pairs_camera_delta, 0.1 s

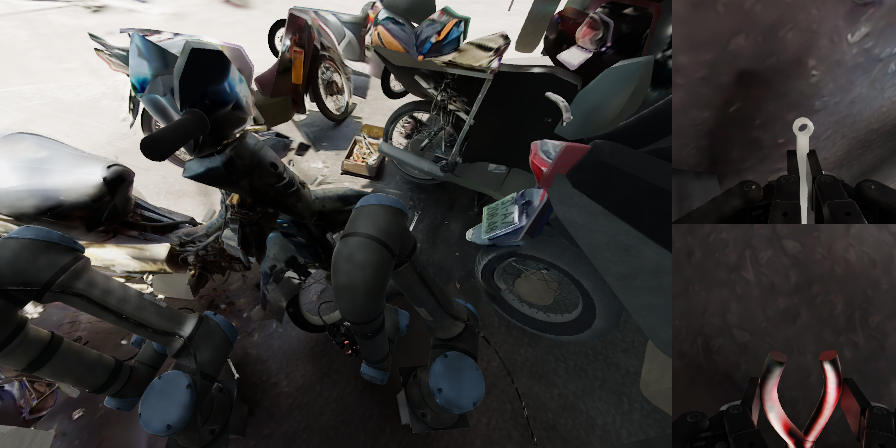R 42 468 999, -11 78 61, -62 -54 57, 58. L -422 514 1009, 66 51 55, 51 -84 18, 8. Camera 1212, 0 -66 -75

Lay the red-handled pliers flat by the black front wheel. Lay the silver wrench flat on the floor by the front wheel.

R: position x=-65 y=+35 z=-10 rotation rx=+2.0 ry=-7.4 rz=-11.4 grip=-41 | L: position x=+0 y=+17 z=+37 rotation rx=+14.5 ry=+8.6 rz=+7.3 grip=-8
